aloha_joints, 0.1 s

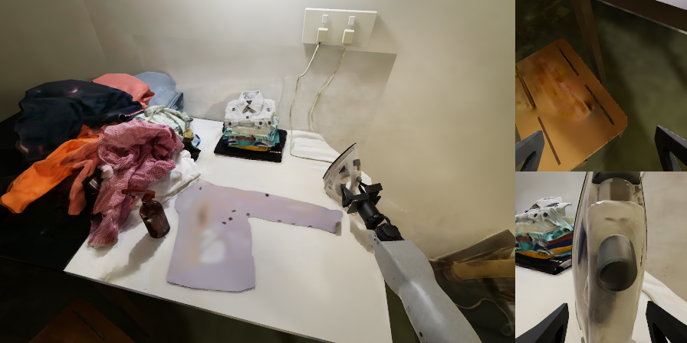R joints 9 -15 -24 84 -18 14 12, 568 -568 113, 97 -23 10, -23 -97 0, 60. L joints -33 8 2 -117 0 34 0, 403 269 15, 78 4 -63, -5 -99 -13, 89. Torso joints -241. Base. Head -29 43. Camera 176 26 759, 64 -36 -68, -48 -88 0
[-0.569, 0.138, 0.028, -2.048, -0.001, 0.592, -0.001, 0.99, 0.152, -0.254, -0.415, 1.460, -0.320, 0.238, 0.206, 0.67, -0.241, 0.000, 0.000, 0.000, -0.504, 0.749]

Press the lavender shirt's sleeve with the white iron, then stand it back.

[-0.569, 0.138, 0.028, -2.048, -0.001, 0.592, -0.001, 0.99, 0.151, -0.256, -0.415, 1.459, -0.320, 0.238, 0.206, 0.66, -0.241, 0.000, 0.000, 0.000, -0.503, 0.748]
